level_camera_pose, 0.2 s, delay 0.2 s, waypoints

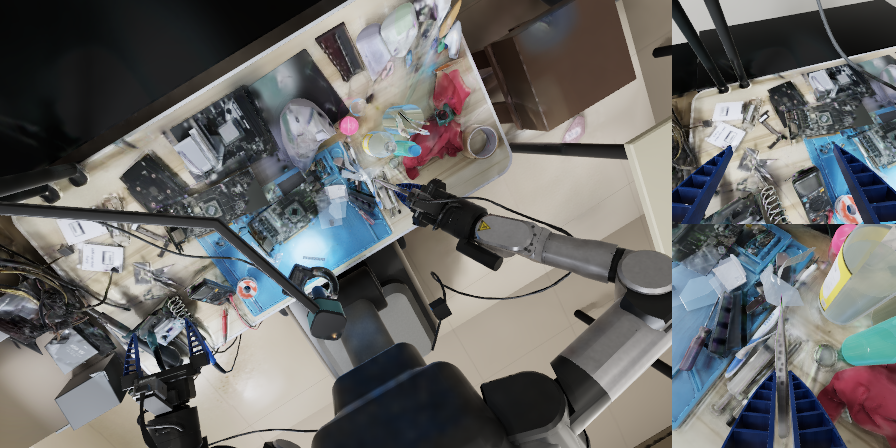R 320 957 -177, -52 82 23, 40 0 92, 11. L -242 740 -417, -19 59 79, 97 -2 24, 102. Camera 1003, 15 95 -26, 99 -15 0
R580739206448582523540500592011 L440685146481559579597498524102

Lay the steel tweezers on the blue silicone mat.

R571739194446582518531500595000
